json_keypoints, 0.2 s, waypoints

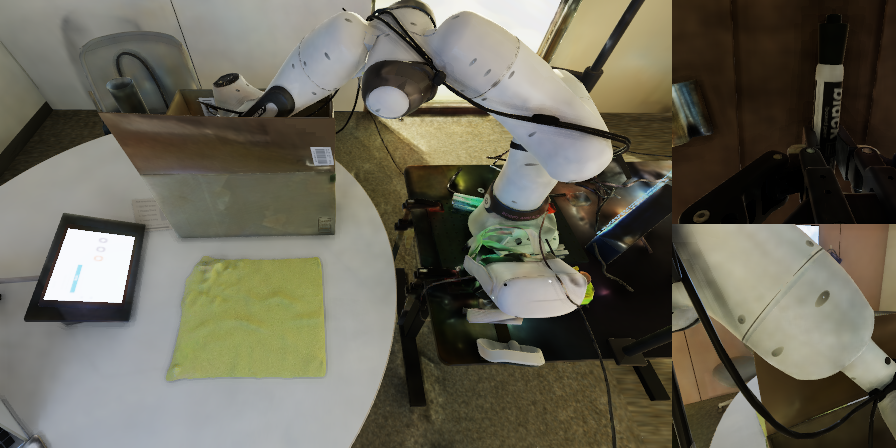R 679 -228 33, -4 -2 -100, 100 2 -4, 17. Camera 411 536 812, 1 -60 -80, -100 -2 0
{"arm": {"points": [684.0, -225.7, 152.4, 660.9, -228.0, 33.3, 697.7, -227.2, 31.8]}}

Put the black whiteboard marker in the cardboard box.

{"arm": {"points": [690.6, -233.0, 146.2, 679.7, -233.8, 26.2, 699.9, -232.9, 26.1]}}
